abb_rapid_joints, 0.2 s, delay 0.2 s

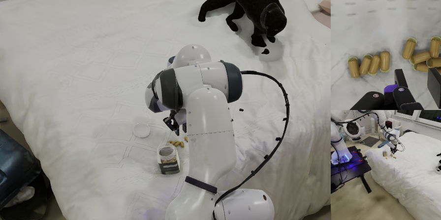R joints -16 46 -3 -100 -2 147 -21, 627 -212 75, 1 -5 -100, -7 100 -5, 27. Camera -607 420 1454, 67 -31 -68, -42 -91 0
MoveAbsJ [-15.7,46.4,-2.8,-99.9,-1.6,147.1,-21.1], vmax, fine, tool0;
g_MoveTo 26.8;

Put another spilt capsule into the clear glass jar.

MoveAbsJ [-18.0,48.9,-0.7,-96.2,0.3,144.4,-23.4], vmax, fine, tool0;
g_MoveTo 26.5;
